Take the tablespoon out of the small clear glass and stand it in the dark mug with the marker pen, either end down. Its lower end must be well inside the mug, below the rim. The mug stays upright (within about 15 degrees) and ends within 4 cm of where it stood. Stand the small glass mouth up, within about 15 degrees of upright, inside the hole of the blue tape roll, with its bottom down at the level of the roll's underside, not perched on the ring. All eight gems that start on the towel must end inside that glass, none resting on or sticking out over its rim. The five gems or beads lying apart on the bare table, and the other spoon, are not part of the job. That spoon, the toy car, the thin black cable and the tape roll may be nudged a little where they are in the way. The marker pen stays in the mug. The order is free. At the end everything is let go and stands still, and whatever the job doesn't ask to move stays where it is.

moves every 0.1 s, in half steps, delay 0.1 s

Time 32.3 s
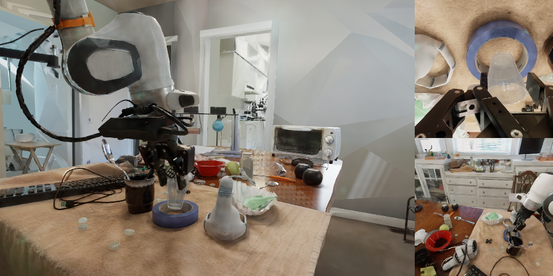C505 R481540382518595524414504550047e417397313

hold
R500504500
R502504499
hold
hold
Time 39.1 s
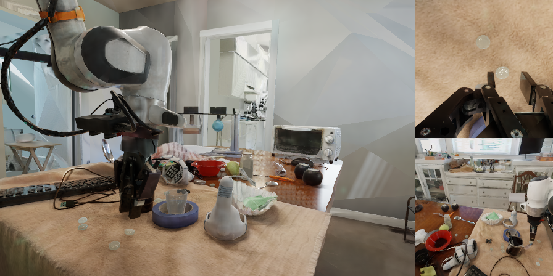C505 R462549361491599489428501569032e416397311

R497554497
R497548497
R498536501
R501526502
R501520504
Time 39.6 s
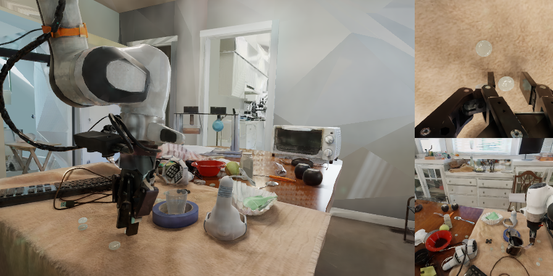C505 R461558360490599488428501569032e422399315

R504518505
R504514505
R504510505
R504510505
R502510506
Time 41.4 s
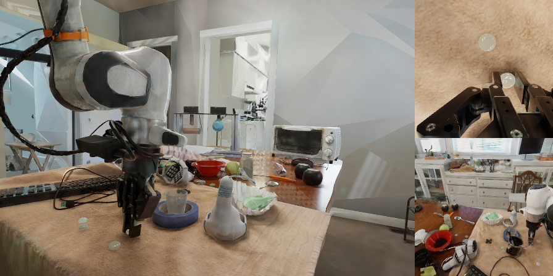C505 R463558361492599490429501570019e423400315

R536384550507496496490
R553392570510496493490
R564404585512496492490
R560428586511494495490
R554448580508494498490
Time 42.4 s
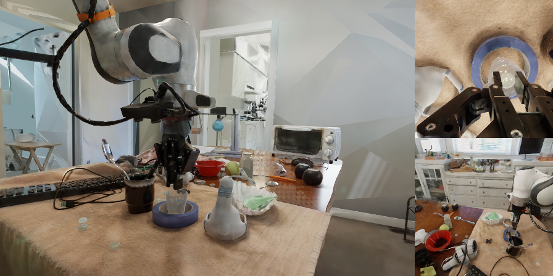C505 R481542381500600499428501570019e422399315

R499504511
R500490508
R500484508
R500482508
R500482506
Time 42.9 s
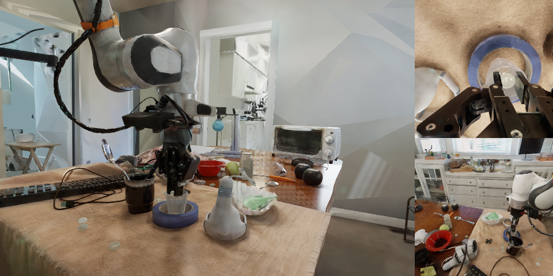C505 R482545382500600500428500569019e425400317

R497484505
R494486502
R495488497
R494490494
R496492493
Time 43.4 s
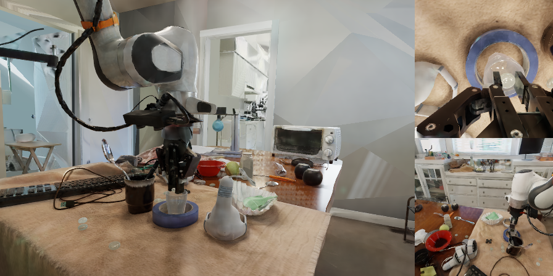C505 R482543383501600500427500569019e424400317

R496496493
R496498495
R497502497
R495502497
R495502497
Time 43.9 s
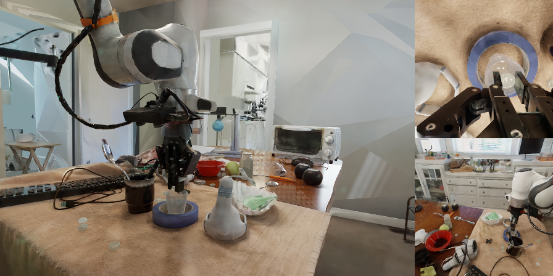C505 R482542382501600499427501569019e423400316

R497502499
hold
hold
hold
R501500502500500500514
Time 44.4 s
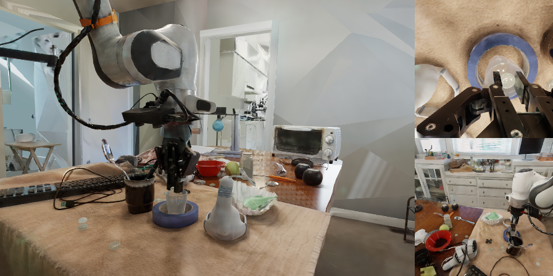C505 R481543382500600499427501569019e423400316

R501500502500500500510
R501500502500500500510
hold
R501488502
R499474504
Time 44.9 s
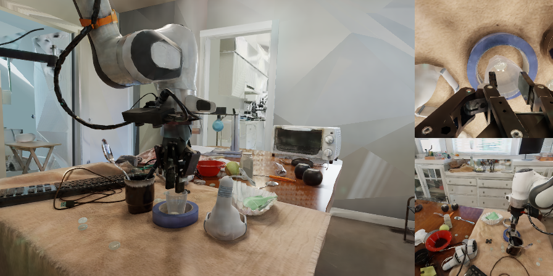C505 R481543382500600499427501569029e423400316

R498458521
R497446539
R493448578
R489454612
R476486639
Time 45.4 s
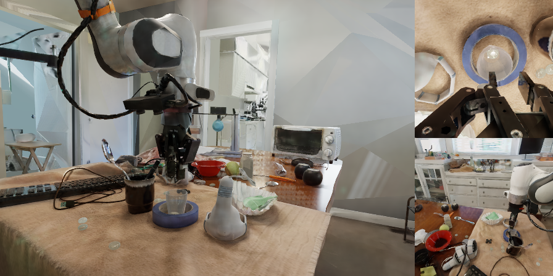C505 R481534390502600500427501568029e421399317

R469516652
R467560644
R468590633497502505500
R475602610497502505500
R483600595
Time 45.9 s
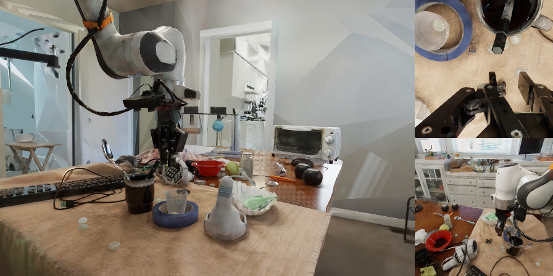C505 R472536411501600500427500568029e424403325

R495580573
R503560556
R510540539
R513526527
R515518521
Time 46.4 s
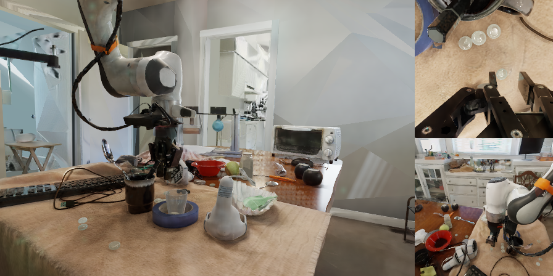C505 R468546420499600499427500569029e430410334

R514516517
R511516515
R510518512
R507516508
R504510505
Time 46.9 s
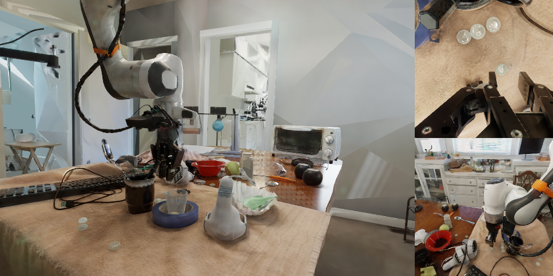C505 R470548422500600500428500569029e431411335

R503502501
hold
R501494497
R499494496
R499496496
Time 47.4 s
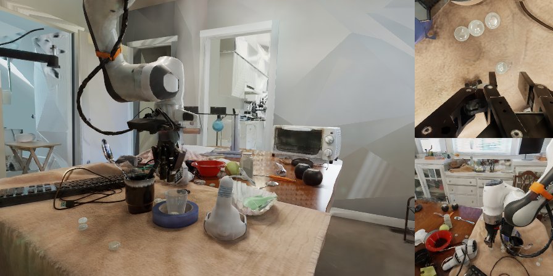C505 R470549423500600500428500569029e432412337

R498496494
R498496494
R498496494
R498496494
R498496494
R496508495
R496522495
R496540495
R497556499
R499558503
R499554504
R498544507
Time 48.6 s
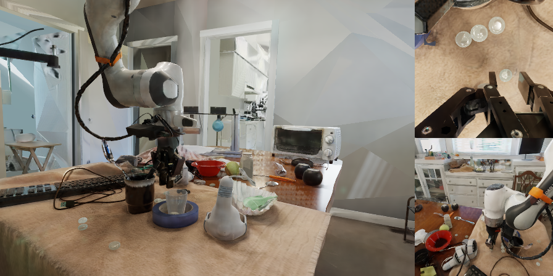C505 R470554421500600500427500569029e433414338

R500536508
R501530510
R501528510
R501522510
R499520511
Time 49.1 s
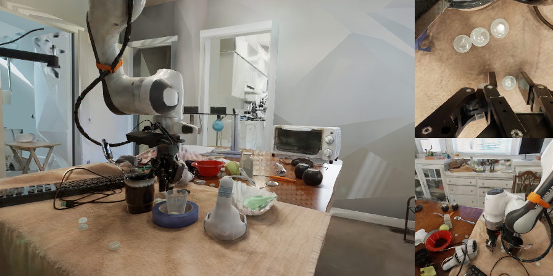C505 R470558421499600500428500569029e435416339

R500516513
R500514513
R502514512
R501514510
R501514510499500498472
R500514508499500498472
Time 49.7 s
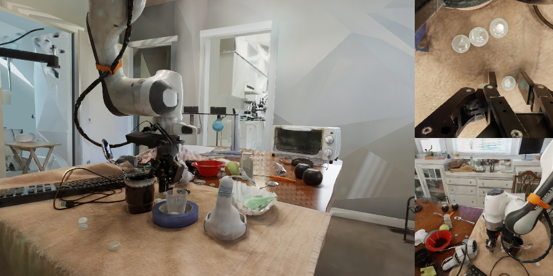C505 R470558421500600500428500569028e435416340

R502514506498500501474
R499514503498500501483
R500512500499500503484
R499512498499500503484
R499500498499500503484
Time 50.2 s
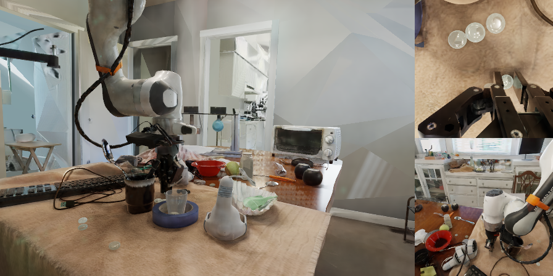C505 R470559423501600500428501569016e434416340

R499488498
R503462495
R503434491
R514420471499502503490
R521410447
R539406410497504503490
R551408380497504505490
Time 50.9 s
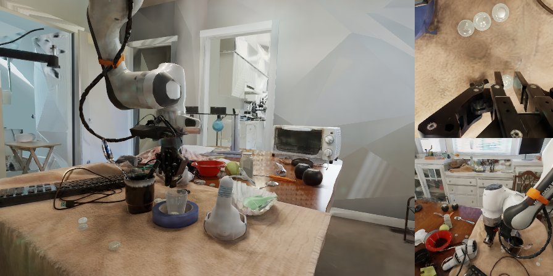C505 R474552422502600500429501570016e433414338

R553410352497506505490
R549414334497506505490
R522426334499504504490
R497438342499504504490
R469456367
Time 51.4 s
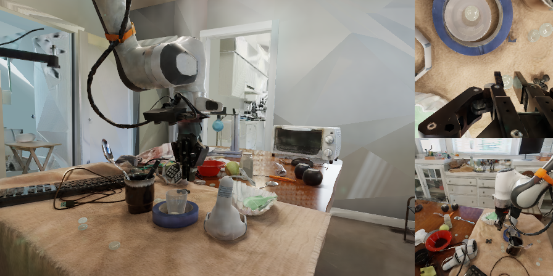C505 R488541400502600499433502574016e430405325

R454470391
R452494420
R459512442503498501490
R469520459
R478518469
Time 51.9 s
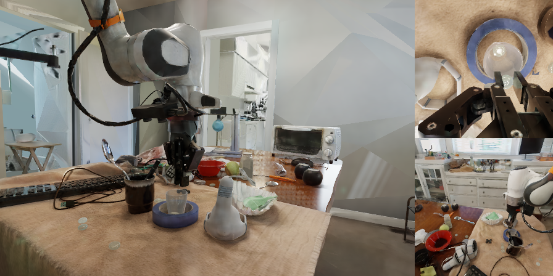C505 R484541385501600498434502575016e425401318

R487508479
R491500484
R494494487
R494492487
R494492487
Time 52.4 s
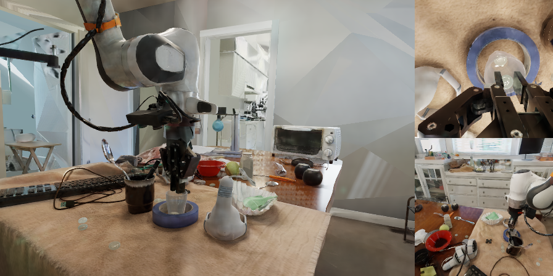C505 R483544384501600498434502575016e425401318

R494492487
R494492487
R495490489
R494490494
R493490498
R494492500
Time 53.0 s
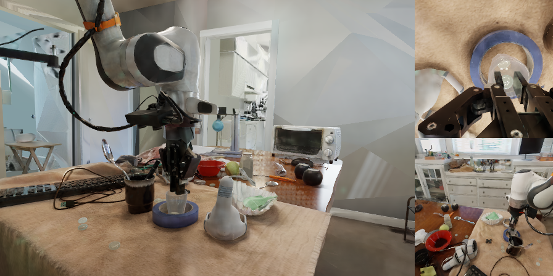C505 R483544382500600499434501575016e424400317

R496496501
hold
hold
hold
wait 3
R501502502501502502514
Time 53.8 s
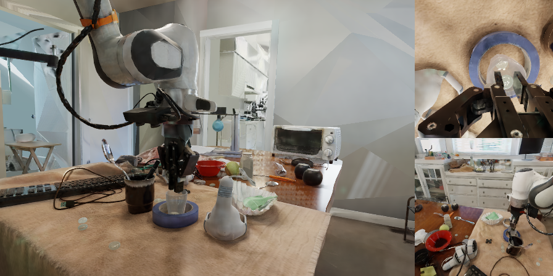C505 R482542382501600499434501575016e423400316

R501502502501502502514
R501502502500500500514
R503502501498500501507
R500490500
R500480500
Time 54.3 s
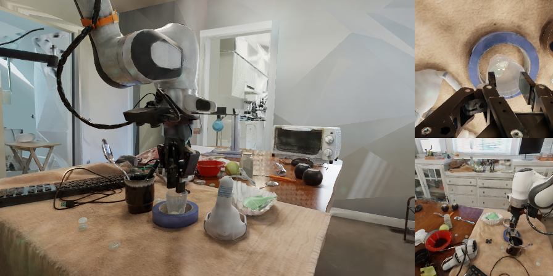C505 R482542382500600500434500575030e423400316

R492468488
R487458477
R468464451497500503500
R450476425495500506500
R428494395492500509500
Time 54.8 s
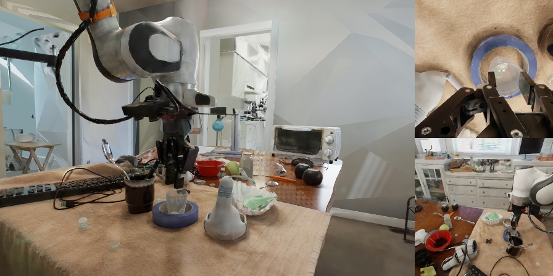C505 R480540380499600499434500575030e420398314

R415508375492500509500
R414518372492500507500
R417524375494500506500
R432522395495502504500
R444520415
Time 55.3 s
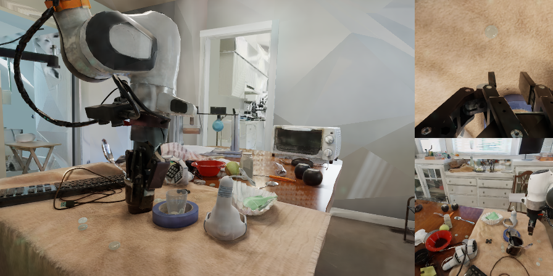C505 R466544359492599492434500575030e412395307

R463514442500500500500
R477508461
R491500478
R501494489
R505492494
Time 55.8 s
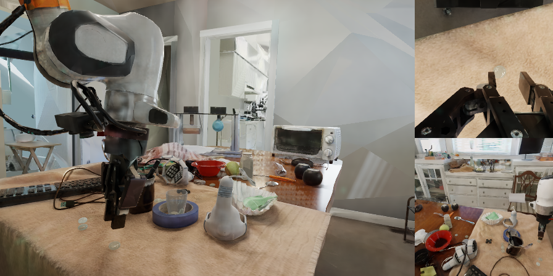C505 R459548349489599490434501575030e409395304

R507492496
R505492496
R505492496
R503492497
R502494499
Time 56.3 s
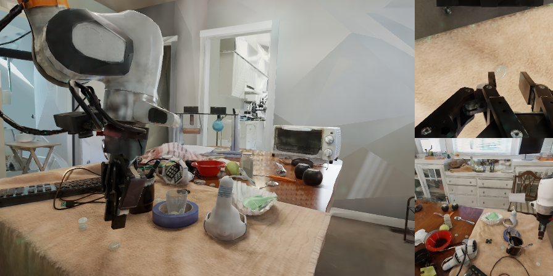C505 R460547349491599491434500575030e408394303

hold
hold
hold
hold
hold
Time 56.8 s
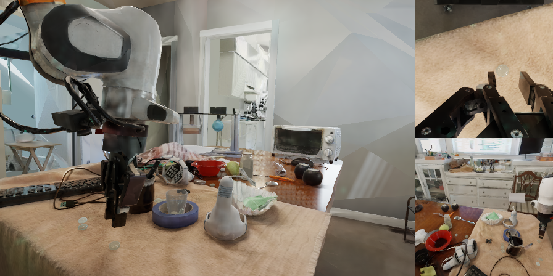C505 R460547349491599492434501575030e407394302

hold
hold
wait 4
R500516500
R498528501
R495548497
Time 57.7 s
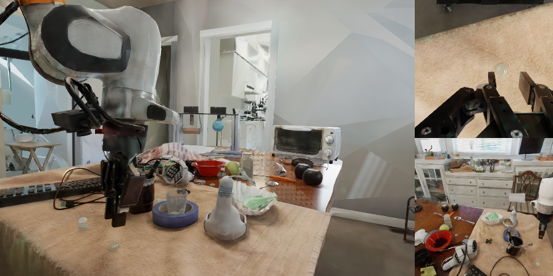C505 R460547349492599492434500575030e408394303

R492562496
R494558495
R496550495
R501538497
R504530499
